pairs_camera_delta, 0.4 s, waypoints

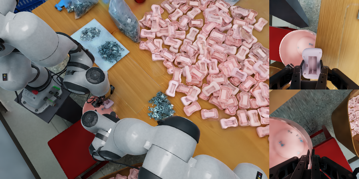R -179 220 1200, 1 29 96, 9 95 -29, 8. L -155 58 1138, -3 31 95, 68 -69 24, 42. Camera 1125, 0 -30 -96

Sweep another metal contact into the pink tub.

R: rotation rx=+0.0 ry=+0.0 rz=+0.0 grip=-8 | L: position x=+42 y=-58 z=-24 rotation rx=+0.7 ry=+1.7 rz=+0.9 grip=-40
